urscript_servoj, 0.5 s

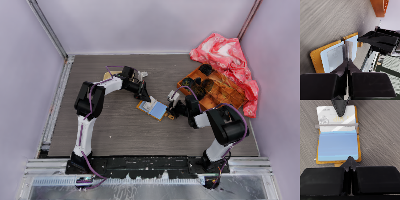R joints 18 96 25 40 -34 -19, 312 -116 22, 51 75 -43, 83 -56 1, 0. L joints -23 132 91 -23 57 -18, 363 -13 41, -12 -87 -49, -27 -44 85, 1. Camera -158 -29 966, 49 1 -87, -1 -100 -2
servoj([0.3087, 1.6747, 0.4304, 0.7060, -0.5884, -0.3348]) # right
rq_move(255) # right
servoj([-0.4096, 2.3119, 1.5954, -0.4080, 0.9947, -0.3061]) # left
rq_move(253) # left

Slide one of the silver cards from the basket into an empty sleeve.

servoj([0.3176, 1.6708, 0.4175, 0.6950, -0.5752, -0.3215]) # right
servoj([-0.4096, 2.3119, 1.5936, -0.4080, 0.9862, -0.3061]) # left
rq_move(255) # left
